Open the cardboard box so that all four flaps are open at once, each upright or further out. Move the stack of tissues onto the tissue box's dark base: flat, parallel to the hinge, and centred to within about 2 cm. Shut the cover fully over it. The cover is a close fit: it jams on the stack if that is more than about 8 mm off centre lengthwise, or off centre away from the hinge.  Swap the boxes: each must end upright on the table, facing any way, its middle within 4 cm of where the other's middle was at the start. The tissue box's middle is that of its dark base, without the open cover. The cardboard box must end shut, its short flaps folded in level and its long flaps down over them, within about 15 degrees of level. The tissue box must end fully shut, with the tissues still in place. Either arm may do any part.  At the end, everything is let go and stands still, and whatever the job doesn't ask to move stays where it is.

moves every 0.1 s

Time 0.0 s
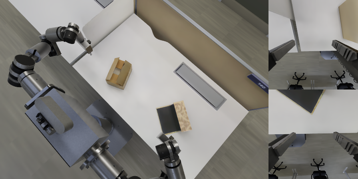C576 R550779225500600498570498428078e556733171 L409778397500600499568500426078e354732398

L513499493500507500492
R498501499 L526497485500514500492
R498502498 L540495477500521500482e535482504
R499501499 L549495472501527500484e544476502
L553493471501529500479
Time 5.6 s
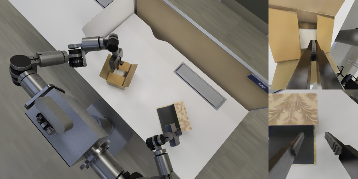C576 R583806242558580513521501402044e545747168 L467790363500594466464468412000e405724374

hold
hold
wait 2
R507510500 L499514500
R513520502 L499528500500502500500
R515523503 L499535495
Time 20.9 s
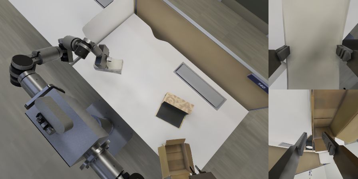C576 R597785185486587548401491488032e546719133 L454769365526596495484499401066e385732388

R504469491500499500500
R502481503501493495500
R500493514502489490500
R500499524502482484500
R500501532502476479500
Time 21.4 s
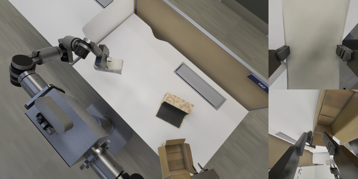C576 R598777192493587548406511466032e546717131 L454769365526596495484499401066e385732388

R500501535502474478500
R500501536502473477500
R500502537502473477500
R500502536503473477500
R499503536502474477500
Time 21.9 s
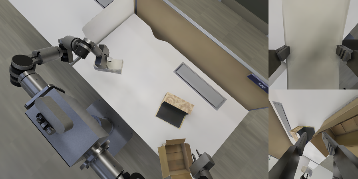C576 R599777211507586551448547428032e546721133 L454769365526596495484499401066e385732388

R499504536501474477500
R500505537500474477500
R500506537499475476500
R500508536498475475500
R500510536497476475500
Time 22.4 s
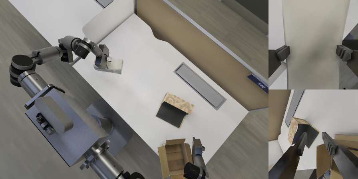C576 R600781231520581555512554417032e547727139 L454769365526596495484499401066e385732388

R499511537496476475506
R499512536496476475506
R500512536496477474500
R500512537496477474500
R500514537496477474505
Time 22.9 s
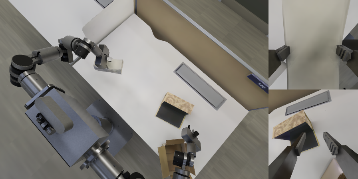C576 R600787251533573560569525432039e548734148 L454769365526596495484499401066e385732388

R500515538496477474505
R502524535497481480500
R504533533498486486500
R504531524499494493500
R504527516
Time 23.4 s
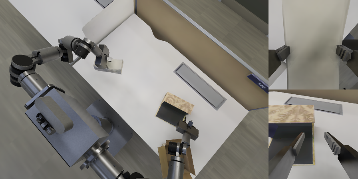C576 R602802266536567565587500451042e547742160 L454769365526596495484499401066e385732388

R502516508e504498510
R500503503e505494501
R502499499
hold
hold
